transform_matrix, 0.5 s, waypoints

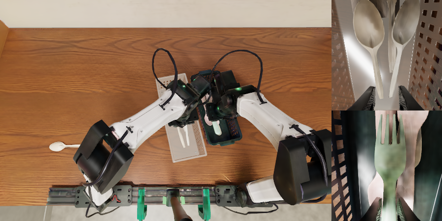R 300 -160 42, 8 12 -99, 21 -97 -10, 16. L 263 -32 83, 0 -9 -100, 20 -98 8, 24. Camera 64 32 786, 33 0 -95, 0 -100 0
right matrix: 0.975 0.206 0.083 0.300 0.195 -0.974 0.117 -0.160 0.105 -0.098 -0.990 0.042; gripper: 0.016
left matrix: 0.980 0.199 0.004 0.263 0.199 -0.976 -0.085 -0.032 -0.013 0.084 -0.996 0.083; gripper: 0.024

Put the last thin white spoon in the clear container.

right matrix: 0.981 0.186 0.062 0.300 0.179 -0.978 0.106 -0.161 0.080 -0.093 -0.992 0.064; gripper: 0.030
left matrix: 0.932 0.361 0.022 0.254 0.361 -0.929 -0.081 0.020 -0.009 0.083 -0.996 0.134; gripper: 0.035
